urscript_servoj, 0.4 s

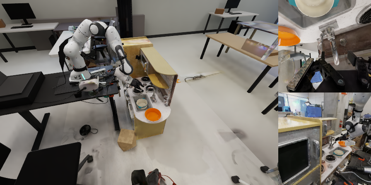R joints -10 46 -18 -112 156 146 -144, 604 -303 171, 76 -20 -62, 35 93 13, 62. Camera 339 -1246 999, 17 72 -67, 97 -23 0
servoj([-0.1724, 0.8048, -0.3092, -1.9610, 2.7238, 2.5550, -2.5158])
rq_move(76)

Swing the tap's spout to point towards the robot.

servoj([-0.1723, 0.8056, -0.3104, -1.9586, 2.7085, 2.5487, -2.5261])
rq_move(75)
